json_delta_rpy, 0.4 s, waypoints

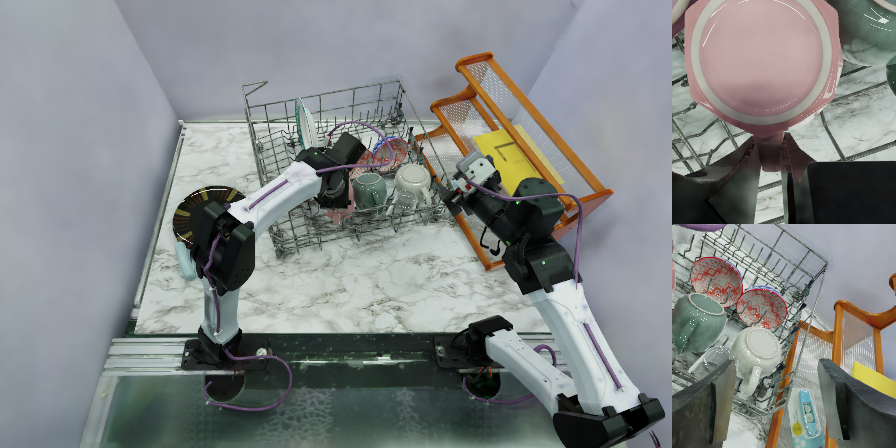R 285 -200 348, 87 48 -12, 47 -73 50, 60. L 345 33 139, 42 -11 -90, -7 -99 9, 15. Camera -166 47 948, 49 -1 -87, -1 -100 1

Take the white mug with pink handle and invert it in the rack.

{"left": {"position": {"x": 4.5, "y": -0.6, "z": -12.7}, "rotation": {"roll": -0.3, "pitch": 1.1, "yaw": -0.5}, "grip": 0.00}}
